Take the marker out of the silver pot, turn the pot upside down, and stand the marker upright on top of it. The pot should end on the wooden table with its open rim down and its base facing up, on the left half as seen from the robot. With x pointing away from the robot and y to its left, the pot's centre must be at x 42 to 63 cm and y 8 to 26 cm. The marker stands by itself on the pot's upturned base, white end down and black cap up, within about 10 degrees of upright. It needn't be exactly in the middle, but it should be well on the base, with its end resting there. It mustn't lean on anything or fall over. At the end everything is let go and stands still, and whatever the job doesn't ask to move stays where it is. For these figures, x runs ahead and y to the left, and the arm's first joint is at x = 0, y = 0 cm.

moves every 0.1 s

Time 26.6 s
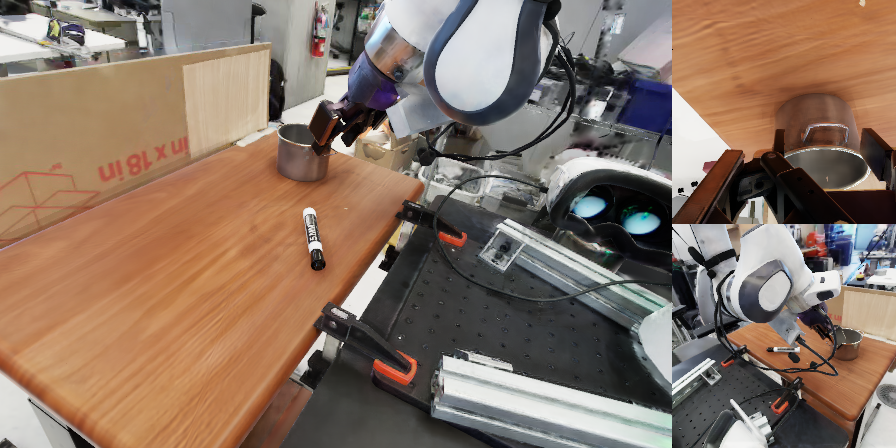C534 R508563397468587537428503431061e561419332

R495508499
R495506498
R495506498
R497505499
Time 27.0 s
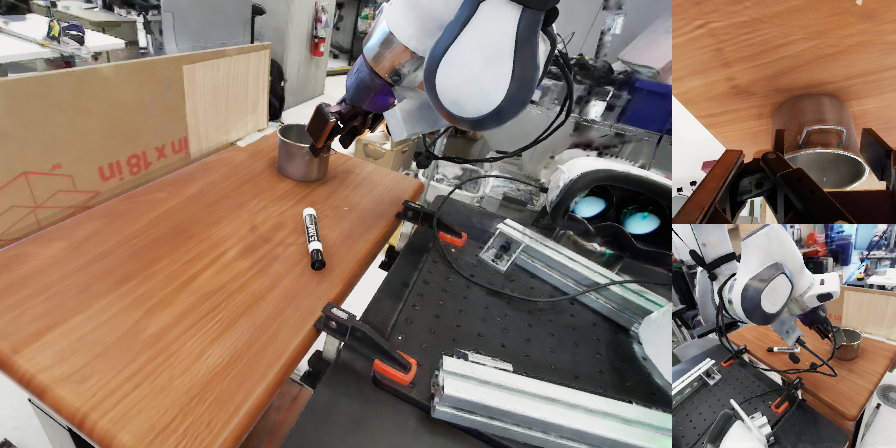C534 R507564397466587537428501431061e559420333

R499504500
R500502501
hold
hold
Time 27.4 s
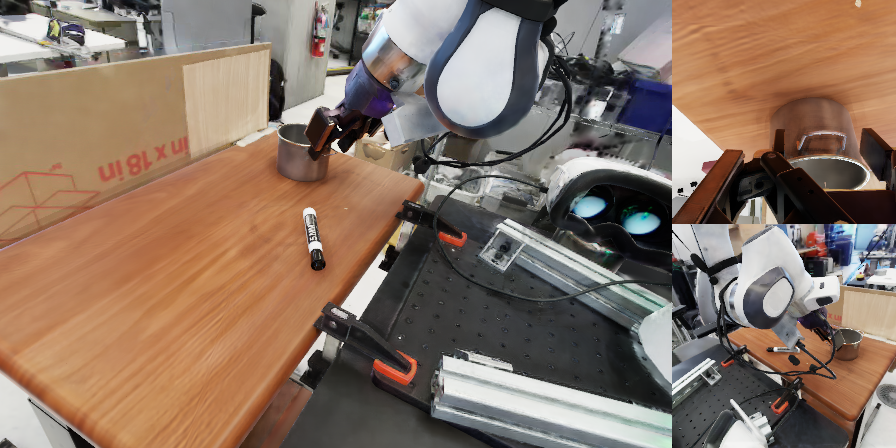C534 R506565397466587537427500431061e558422334

hold
hold
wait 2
R501498499500500500460
R502497498500500500460
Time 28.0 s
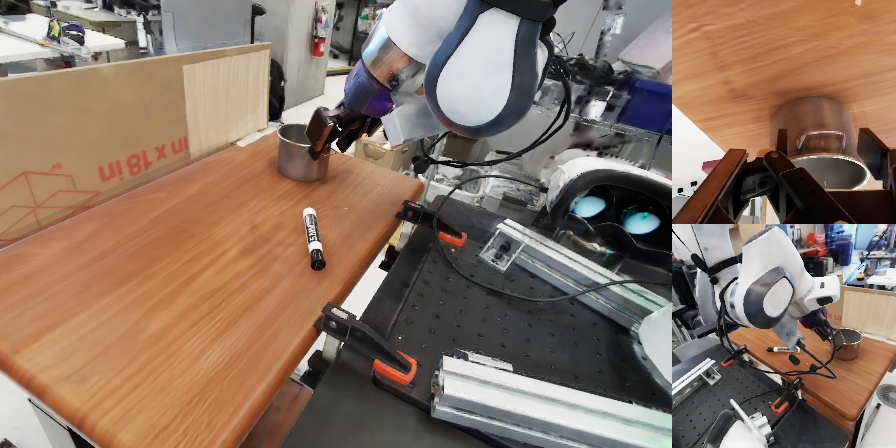C534 R506565397466586537427500431052e558422334

R502497498500500500460
R502497498500500500460
R502497498500500500463
R502497498500500500465
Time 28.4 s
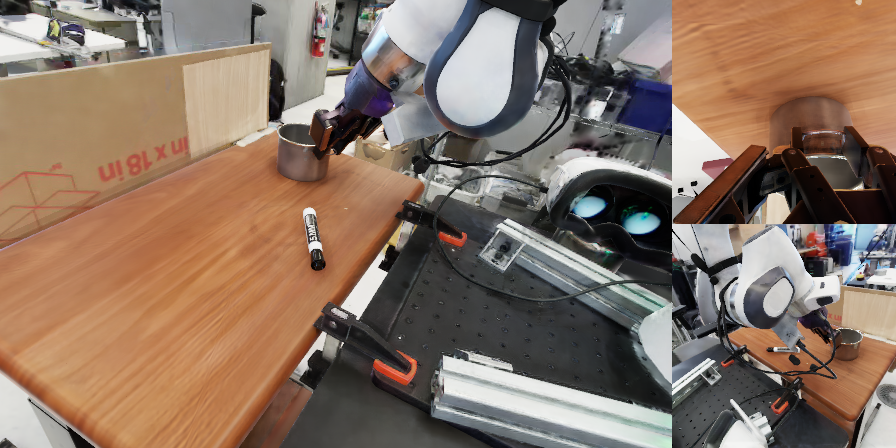C534 R506565397466586537427500431036e558422334

R502497498500500500465
R502497498500500500465
R501488497498500499490
R501479497496501499490
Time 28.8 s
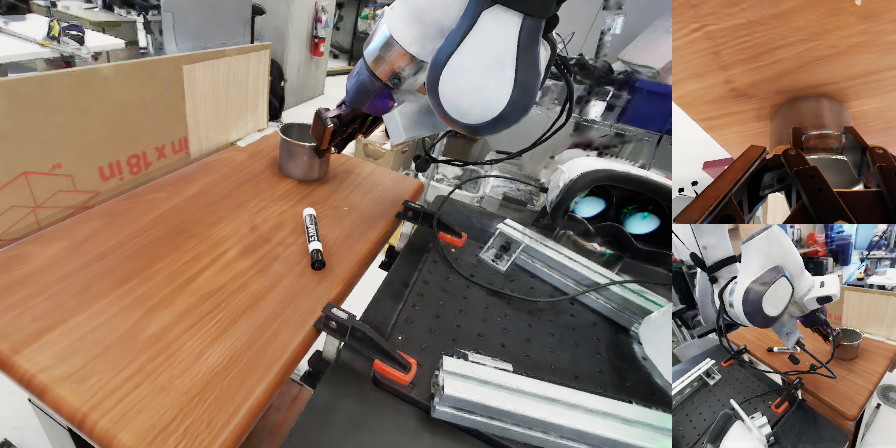C534 R506564397466587537427500431036e560420334

R498464492490503497490
R497458489486505497490
R497457491488505497490
R497463493489505497490
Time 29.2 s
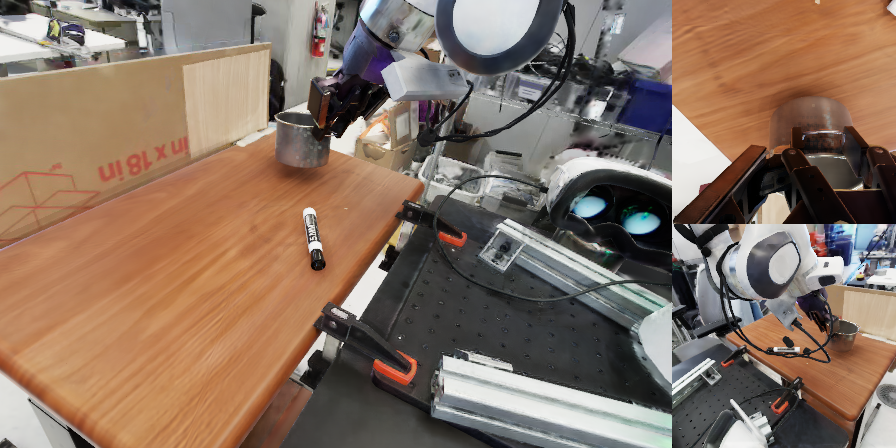C534 R505554394469591527425494434036e574412333

R496472491489505496490
R490479480484506495490
R483481471479507494490
R478479465475507494490
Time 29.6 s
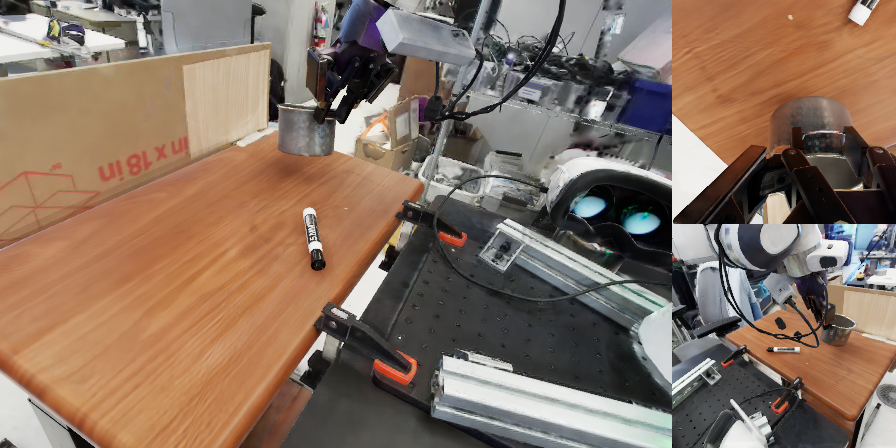C534 R505548388475596516419489442036e584408330

R473476461473507495490
R472475461473506495490
R473478462473506496490
R472479463473507496490
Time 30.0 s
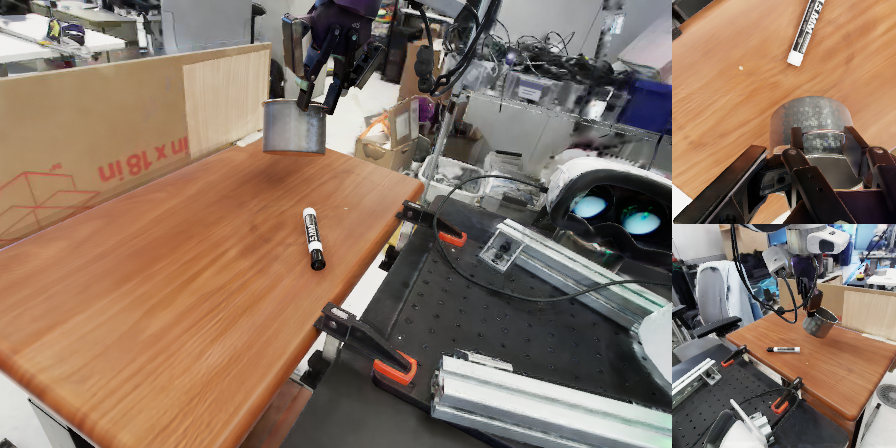C534 R500542378482598496414482451036e585407326

R471482463473508496490
R470483462472509496490
R467487461471510496490
R466490461470510496490
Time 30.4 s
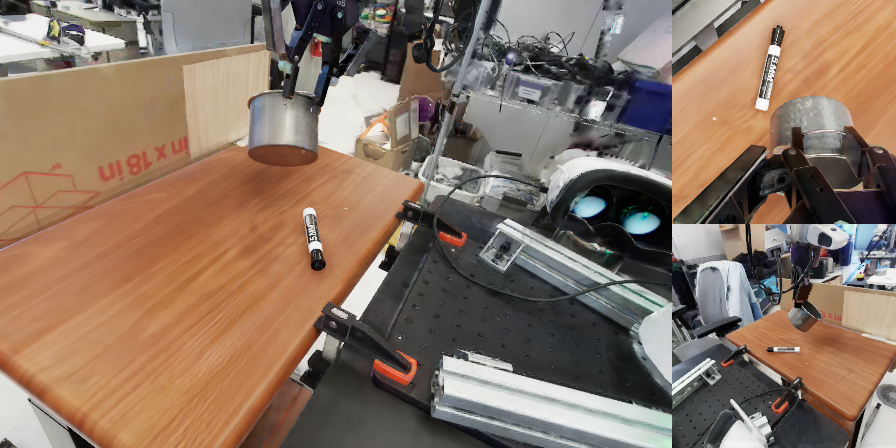C534 R495536367487595471409477464036e584407328

R464493461470510496490
R464495461469511496490
R463496461469511496490
R463497461469511496490
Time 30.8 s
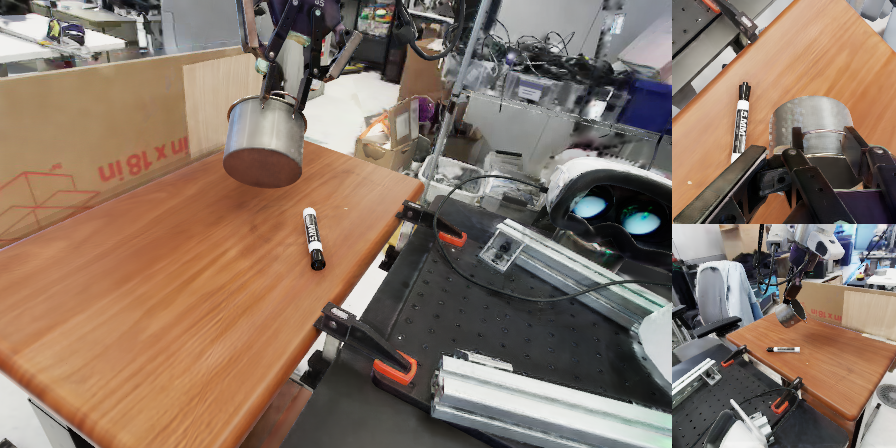C534 R490535356488586450405475480036e581411335

R463499461469511496490
R463500461469511496490
R463501461469511495490
R464502461469511495490
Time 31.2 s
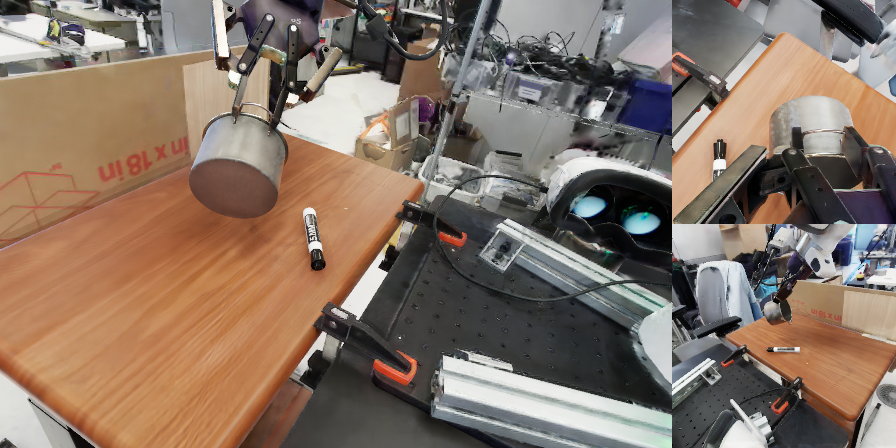C534 R485536346487571431403477495036e576417345

R463504461469511495490
R463504462468511495490
R463505462468511495490
R463505463468511495490e476544537
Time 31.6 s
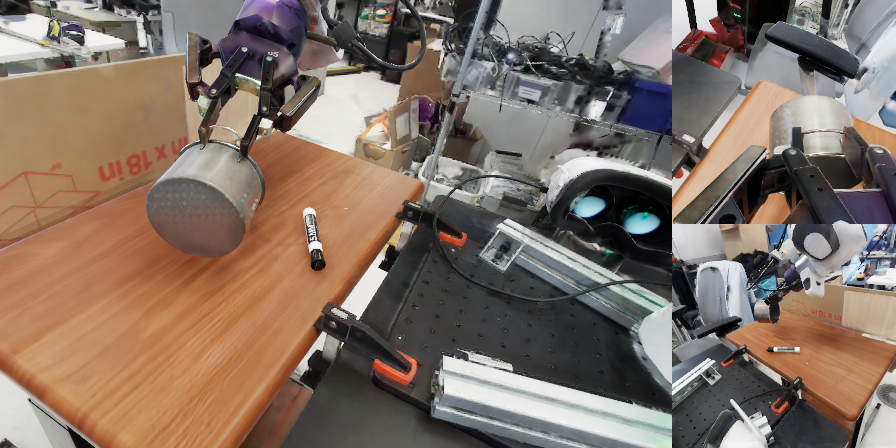C534 R479540335483552416402484510036e572425354

R464504465470510496490e477543533
R467502470473509496490
R470501475476508496490
R475497484482506497490
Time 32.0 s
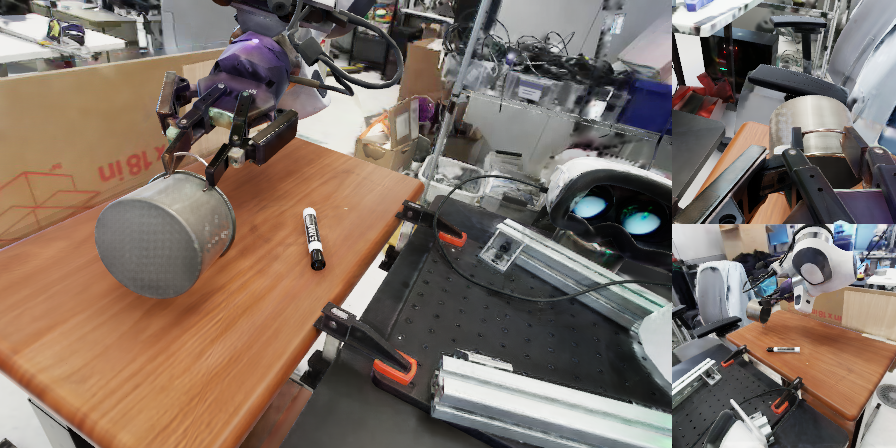C534 R474543326478534408402491520036e567433361

R477496488485505498490
R478494489486505498490
R479493489486505498490
R480494488487504498490
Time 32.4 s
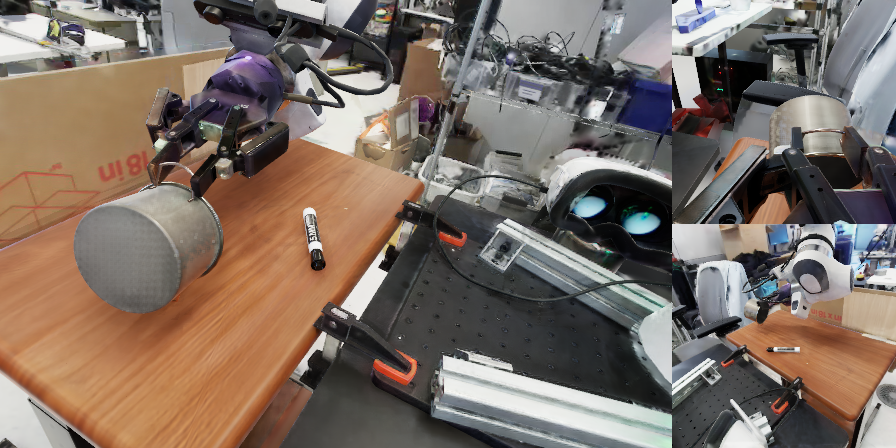C534 R472544324476526407403495524036e566438364

R480494489487504499490
R481493491489504499490
R481493491489504499490
R481493491489504499490
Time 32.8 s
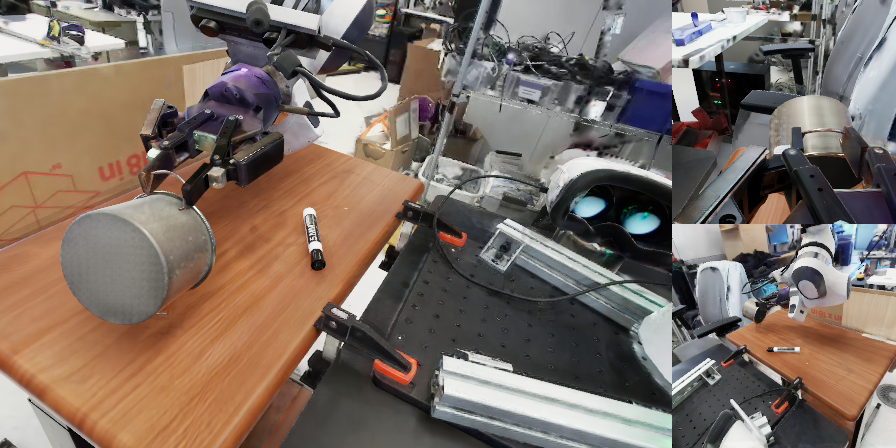C534 R471545322475522406403498526036e565440365

R482492492490503499490
R483492494491503500490
R484491496492502500490
R484490497493502500490
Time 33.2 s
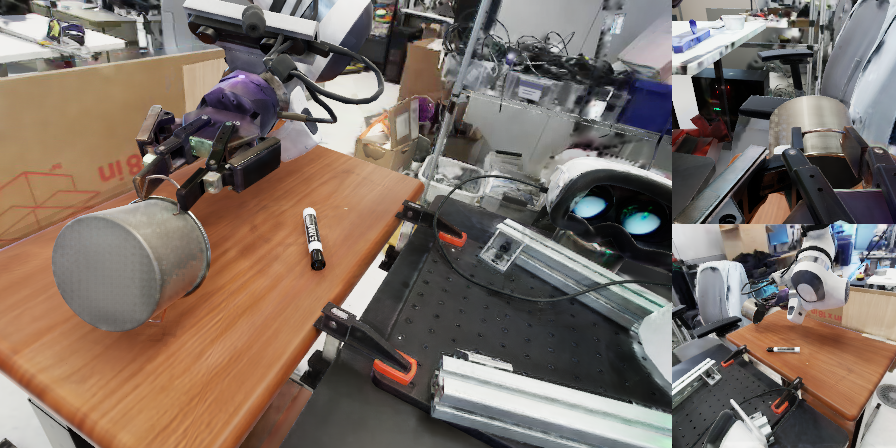C534 R470545321474519405404499527036e564442366

R484490497494502500490
R485490497494502500490
R487493497495502500490
R492496498496501500490
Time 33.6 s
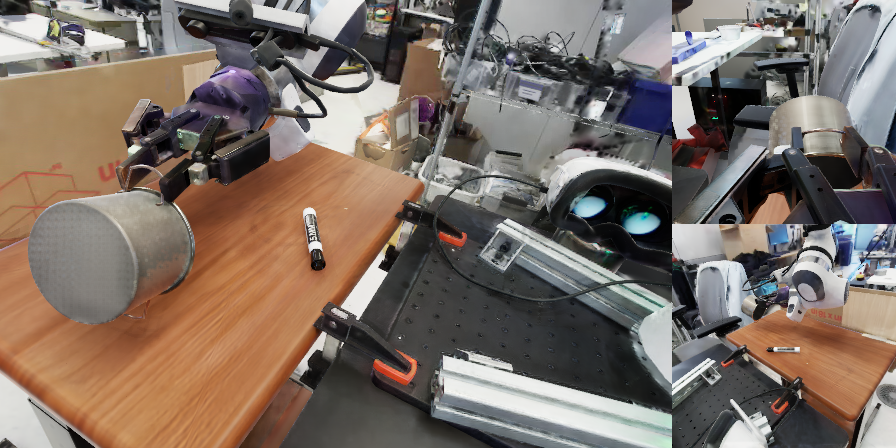C534 R467543320472515405404500528036e564443366

R496499500
hold
hold
hold
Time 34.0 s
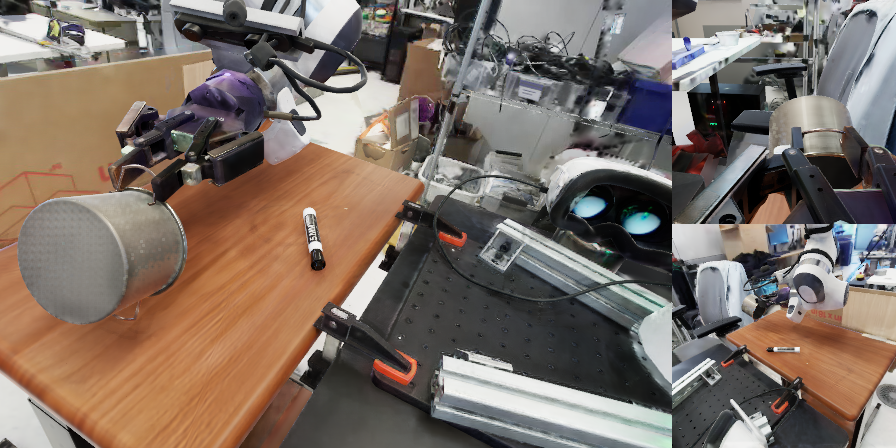C534 R466543320472513405404501528036e563445367

hold
R502499500
R502499500
R502499500
R502499500
R502499500
R502499500
R502499500
R502499500
R502499500
R502499500
R502500500
R502500500
R502500499
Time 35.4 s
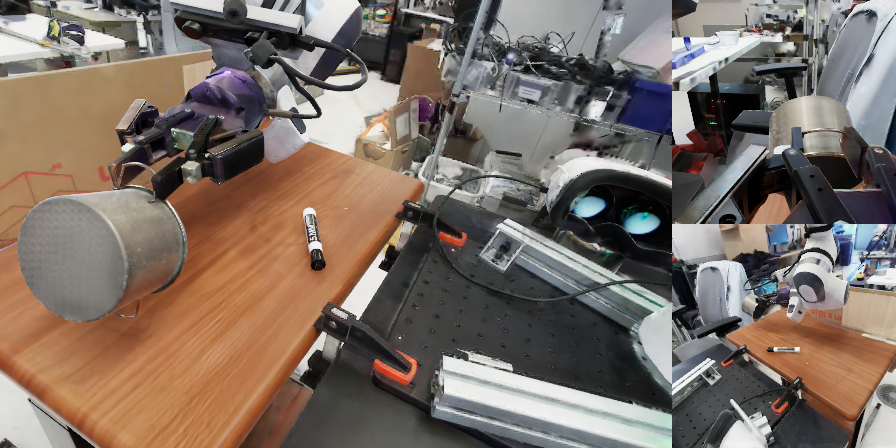C534 R466542320472514405404501528036e563444367

hold
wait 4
R499507501
R499513501
R501522506
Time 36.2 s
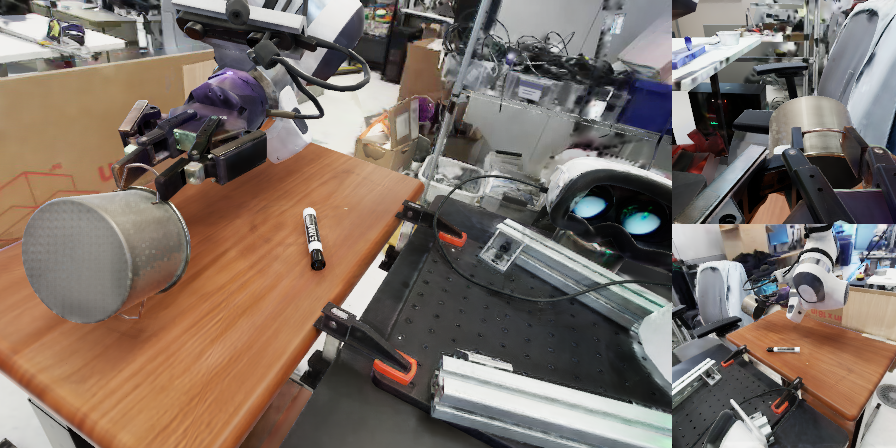C534 R467543320472514405404501528036e563444367

R502530511
R504533520502500500490
R505533528503499501490
R505534533509499500490
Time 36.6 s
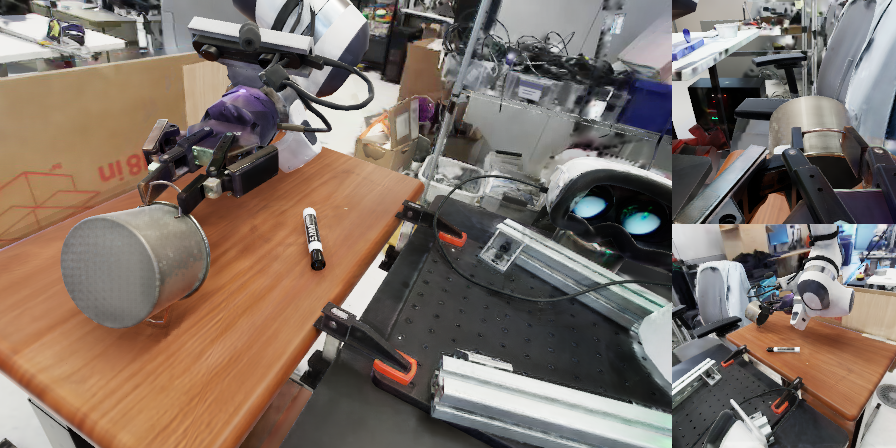C534 R469549325471516406405503530036e563446368

R505533535515498499490
R505537534520498497490
R505543533525498495490
R505546529527498493490
